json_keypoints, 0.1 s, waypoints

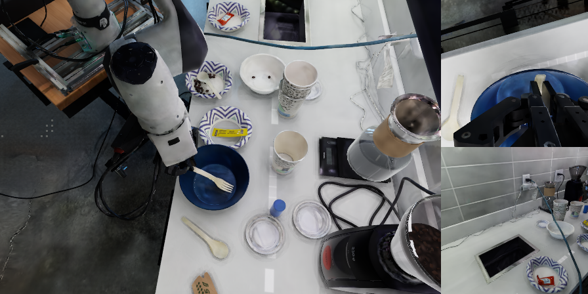R 679 -194 81, 14 5 -99, -34 94 0, 10. Camera 924 -353 723, -31 34 -89, 75 66 0
{"arm": {"points": [662.6, -200.4, 199.4, 684.7, -208.2, 80.7, 674.2, -179.7, 80.8]}}

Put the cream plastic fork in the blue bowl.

{"arm": {"points": [658.8, -200.8, 202.9, 685.3, -217.0, 84.4, 668.2, -170.0, 84.7]}}
